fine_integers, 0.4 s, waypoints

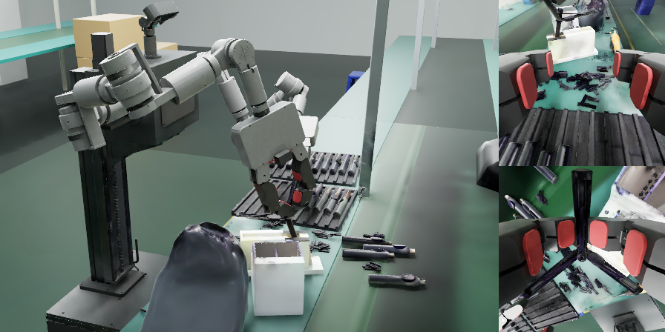R 563 -282 198, 27 15 -95, -58 -77 -28, 3. L 427 23 169, 8 -91 -41, -100 -5 -8, 106. Camera 935 -1681 852, -32 88 -34, 94 34 0
56304,-28214,19763,-27356,9447,-3113,273,42720,2251,16905,15384,-15329,10811,10600

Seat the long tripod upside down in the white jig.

56790,-28005,17973,-27485,9382,-3558,0,42724,2258,16896,15387,-15324,10810,10600
